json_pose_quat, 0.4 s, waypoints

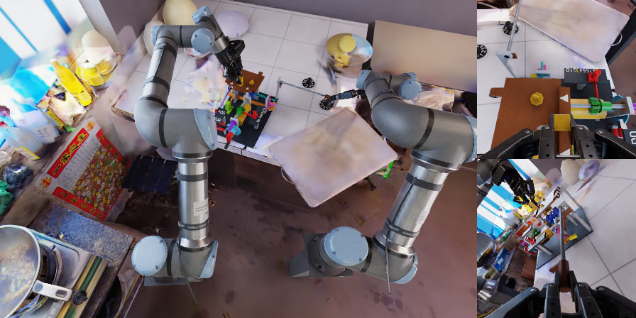R 653 -426 150, 7 94 -35, 63 -31 -71, 17. L 734 -8 206, -23 -44 -87, -89 46 0, 21. Camera -122 18 1068, 47 0 -89, -4 -100 -2
{"right": {"position": [0.653, -0.426, 0.150], "rotation": [0.528, -0.779, -0.257, -0.220], "gripper": 0.017}, "left": {"position": [0.734, -0.008, 0.206], "rotation": [0.220, 0.501, -0.827, 0.132], "gripper": 0.021}}

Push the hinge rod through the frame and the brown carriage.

{"right": {"position": [0.656, -0.420, 0.150], "rotation": [0.528, -0.781, -0.253, -0.217], "gripper": 0.000}, "left": {"position": [0.734, -0.007, 0.204], "rotation": [0.222, 0.501, -0.826, 0.131], "gripper": 0.000}}
